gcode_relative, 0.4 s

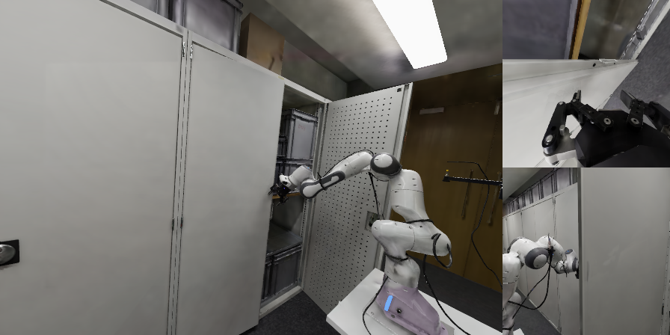R 695 145 543, 61 22 -76, -70 -29 -65, 88. Camera -140 973 867, 80 -59 -9, -58 -81 9

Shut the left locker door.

G91 G1 X22.4 Y-1.1 Z0.0 A0.0 B0.1 C-0.9 S87.6
